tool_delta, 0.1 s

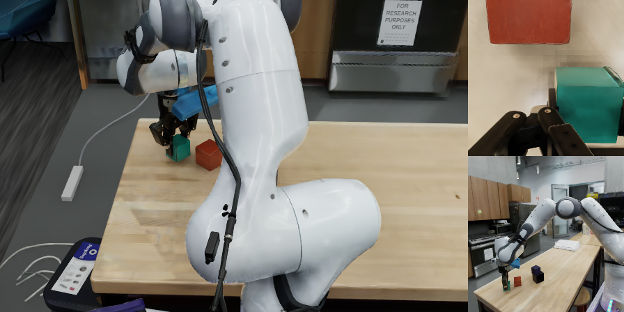R -139 814 1169, 1 100 -2, -71 0 -71, 45. Camera 844, 0 58 81, 100 0 0

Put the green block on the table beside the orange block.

R496498509501499500461
